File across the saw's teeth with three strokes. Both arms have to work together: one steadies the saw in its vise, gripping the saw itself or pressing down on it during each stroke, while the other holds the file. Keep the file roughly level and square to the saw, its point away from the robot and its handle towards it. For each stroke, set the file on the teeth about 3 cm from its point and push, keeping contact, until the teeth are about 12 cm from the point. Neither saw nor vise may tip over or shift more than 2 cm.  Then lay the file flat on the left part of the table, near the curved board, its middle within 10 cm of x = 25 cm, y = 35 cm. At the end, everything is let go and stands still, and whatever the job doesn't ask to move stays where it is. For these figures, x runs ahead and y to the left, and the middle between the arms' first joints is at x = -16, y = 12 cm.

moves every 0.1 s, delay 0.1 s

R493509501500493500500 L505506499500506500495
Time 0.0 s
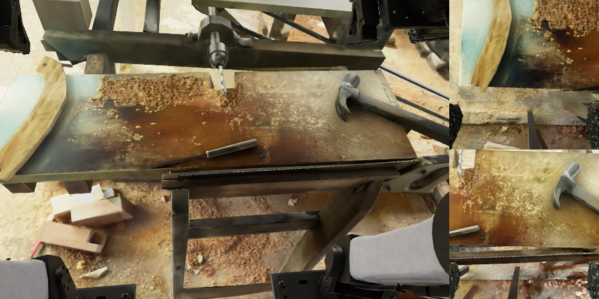C555 R560570349495587549599500511094 L428571335494589546599501510094

R485518501501487501500 L511512498500512500495
R478527502501480502493 L517518497500518500492
R471524503505474502493 L522515496502523501494
R467520506508471503493 L524511497505526501491
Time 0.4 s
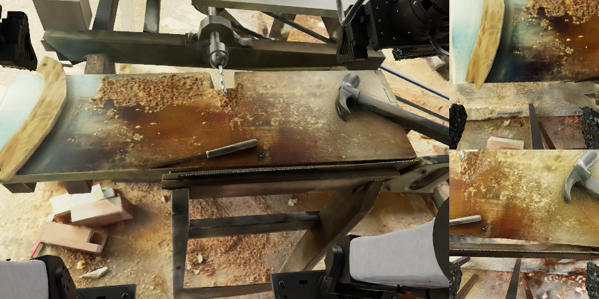C555 R556580348488590542597503522088 L430579333499591540600501500085

R465519507510469503500 L526509497506527500494
R465519508510469504494 L527511498505528500491
R465520508509468504495 L527511498505528500494
R465520507509468504493 L528512498505528499491
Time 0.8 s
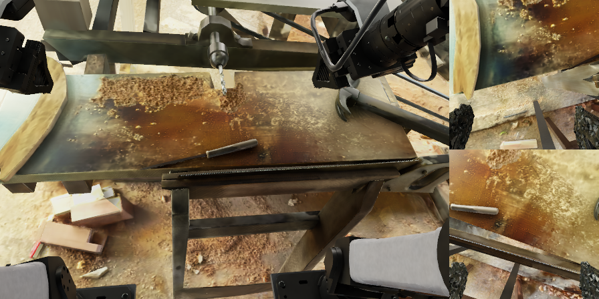C555 R548590349474589538588506547081 L436585332508592539597501477074

R465521507509468504495 L527512497505528499494
R465524506508468504494 L528512497505528499491
R465526507507469505500 L528512497505528499494
R464528507506469505494 L528512496505528499491
